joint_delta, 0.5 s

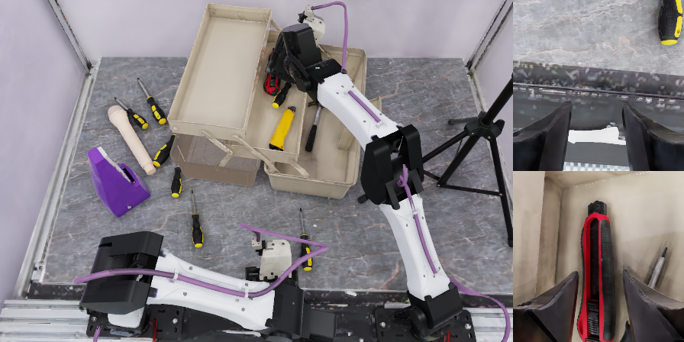R joints 27 143 134 -23 12 37, 602 -2 152, 83 21 -52, -5 -90 -44, 46. L joints -97 101 69 -67 -40 -105, 48 13 78, 64 5 -77, 9 -100 1, 46. Camera -169 17 962, 50 3 -87, 2 -100 -3

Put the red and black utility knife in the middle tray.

R504437466469496507499 L500500500500500500499
